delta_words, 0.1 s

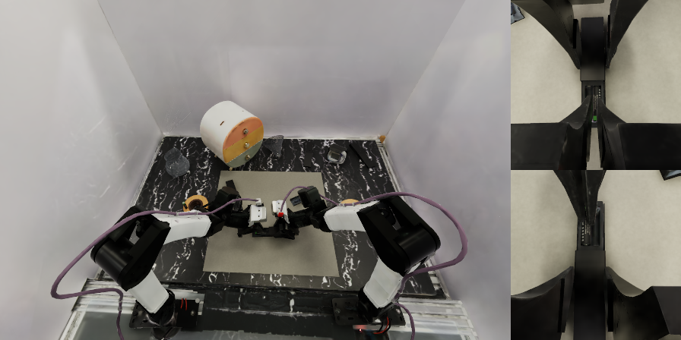R 53 792 341, -87 50 -1, -2 -1 100, 34. L -3 764 336, 86 51 3, 1 4 -100, 2. Camera 817, -2 78 62, 100 3 0

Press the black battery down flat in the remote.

R right 0 close 15 L left 3 down 21 near 4 tipnear 3 tipleft 1 close 1
